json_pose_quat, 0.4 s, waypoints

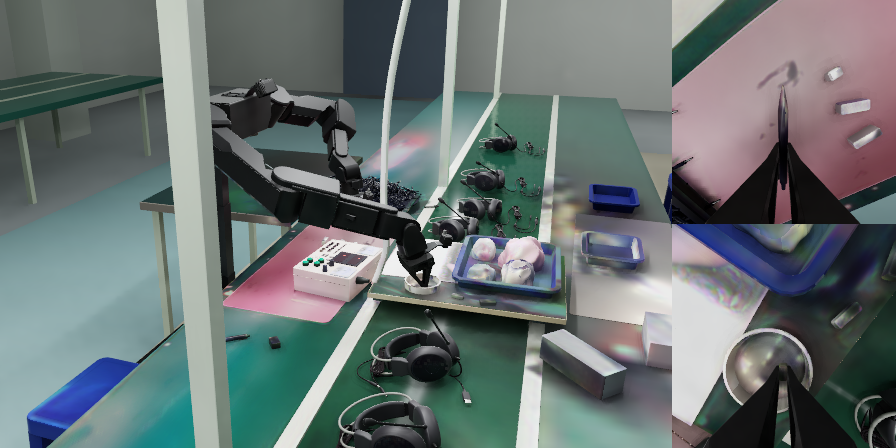R 628 -191 83, 26 20 -95, 59 -81 -1, 9. L 282 265 56, 16 -10 -98, -52 -85 0, 9. Camera 954 -1725 812, -33 88 -34, 94 35 0
{"right": {"position": [0.628, -0.191, 0.083], "rotation": [0.053, -0.938, -0.305, -0.156], "gripper": 0.009}, "left": {"position": [0.282, 0.265, 0.056], "rotation": [0.026, 0.959, -0.269, 0.090], "gripper": 0.009}}

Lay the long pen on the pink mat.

{"right": {"position": [0.630, -0.190, 0.083], "rotation": [0.056, -0.937, -0.305, -0.158], "gripper": 0.003}, "left": {"position": [0.277, 0.273, 0.035], "rotation": [0.022, 0.963, -0.256, 0.085], "gripper": 0.003}}
